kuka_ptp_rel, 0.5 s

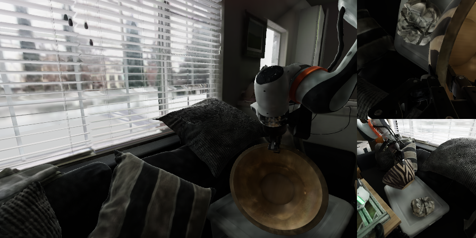R joints 9 -7 4 -155 -48 130 45, 372 -26 468, 3 -58 -82, -9 81 -58, 18. Camera 212 701 732, 67 -71 -21, -73 -68 -3

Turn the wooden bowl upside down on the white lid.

PTP_REL {A1 8.19, A2 14.88, A3 7.87, A4 9.26, A5 -3.79, A6 -23.25, A7 16.43}
GRIP(0.1)
